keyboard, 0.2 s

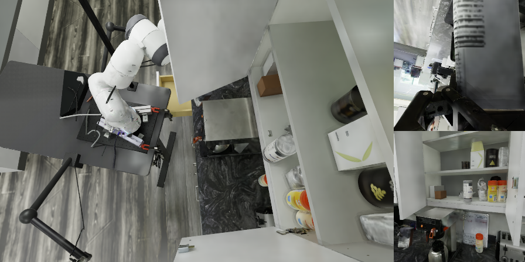R 32 1171 648, 24 48 -85, 91 18 36, 72. Camera 1421, 0 95 31, 100 0 0

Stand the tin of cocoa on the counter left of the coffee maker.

> d12 f23 w4 e2 l2 x40
